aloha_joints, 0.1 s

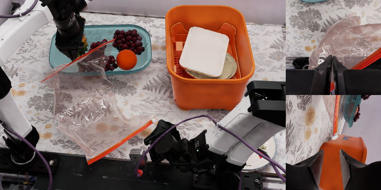R joints 97 64 3 24 52 -63, 130 -94 75, 72 58 -37, 24 29 93, 34. L joints -34 82 95 -83 -12 -32, 228 175 257, 39 -1 -92, 1 -100 1, 0. Camera -694 -139 1145, 66 8 -74, 12 -99 0
[-0.593, 1.432, 1.655, -1.451, -0.213, -0.559, 0.00, 1.691, 1.112, 0.061, 0.421, 0.908, -1.108, 0.38]

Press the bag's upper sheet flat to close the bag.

[-0.761, 1.416, 1.661, -1.538, -0.302, -0.783, 0.00, 1.691, 1.112, 0.061, 0.421, 0.908, -1.108, 0.37]
